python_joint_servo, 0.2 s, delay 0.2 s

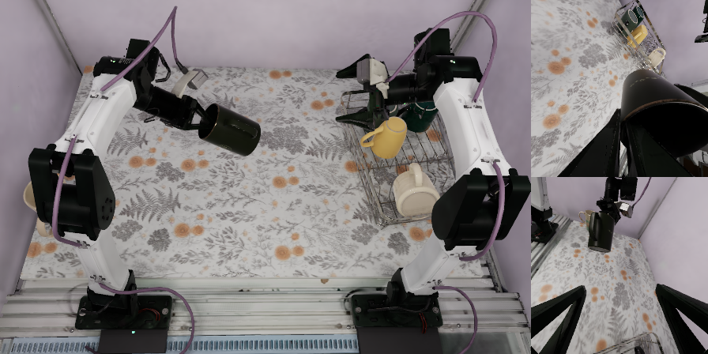R joints 0 98 101 -66 -62 -83, 369 -159 327, 21 88 -42, 93 -6 35, 92. L joints -8 104 96 -66 50 20, 361 125 242, 7 -79 -61, -60 -52 61, 7. Camera -187 37 939, 51 -5 -86, -1 -100 4
right.servo_j([0.006, 1.707, 1.755, -1.149, -1.075, -1.452])
right.gripper.move(0.092)
left.servo_j([-0.138, 1.812, 1.679, -1.161, 0.880, 0.345])
left.gripper.move(0.007)

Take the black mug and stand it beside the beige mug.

right.servo_j([-0.096, 1.732, 1.687, -1.105, -0.869, -1.194])
right.gripper.move(0.093)
left.servo_j([-0.102, 1.839, 1.778, -1.489, 0.638, 0.832])
left.gripper.move(0.000)
